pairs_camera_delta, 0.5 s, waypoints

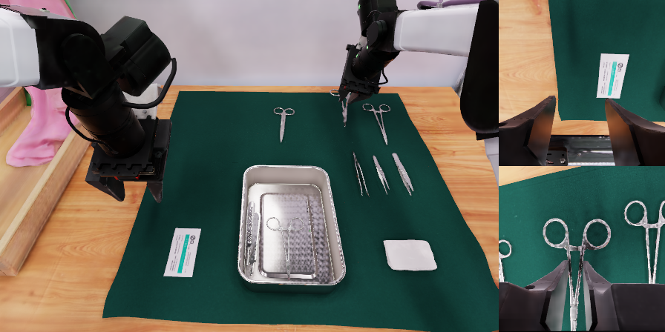R 228 -163 766, -2 8 100, 97 25 -1, 17. L -166 39 500, 2 47 88, 100 1 -3, 55. Camera 494, -1 -71 -70

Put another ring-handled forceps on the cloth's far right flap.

R: position x=+8 y=+7 z=+35 rotation rx=-0.6 ry=-3.3 rz=-1.5 grip=-17 | L: position x=+0 y=+0 z=+0 rotation rx=-0.7 ry=-0.2 rz=+0.1 grip=+1
